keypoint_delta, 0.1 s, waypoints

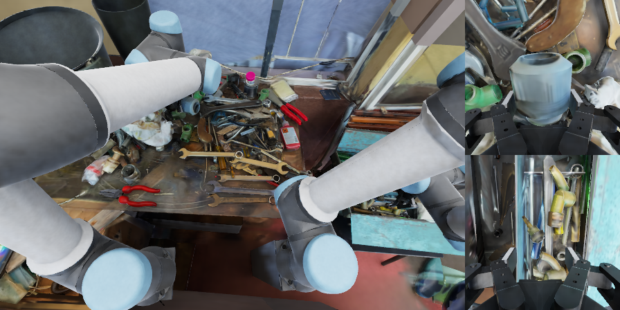R 627 729 226, 0 100 0, -7 0 -100, 60. L -166 574 535, -1 100 -1, -49 -1 -87, 60. Camera 706, 2 88 48, 100 -3 0

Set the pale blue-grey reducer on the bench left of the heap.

R500499499500500496500501505 L503496500519500537481499467
